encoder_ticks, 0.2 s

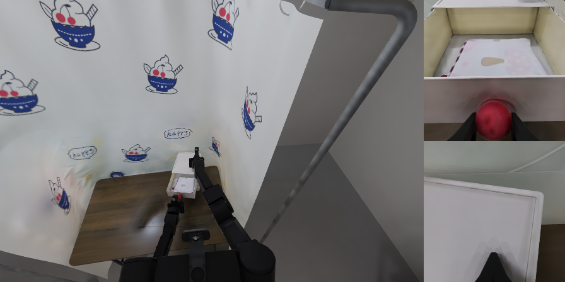R joints -55 -14 20 -38 -16 -20 43, 711 22 238, 74 15 -65, 8 -99 -14, 0. L joints 1 -10 -19 106 7 9 -34, 453 128 189, 93 -18 -33, -19 -98 -1, 28. Camera -95 -44 1276, 69 -5 -72, -8 -100 -1
1417,1893,2281,1613,1863,1824,2538,0,2059,1939,1833,3257,2129,2152,1663,28

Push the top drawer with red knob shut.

1422,1892,2281,1619,1860,1831,2541,0,2060,1939,1833,3257,2129,2152,1661,20
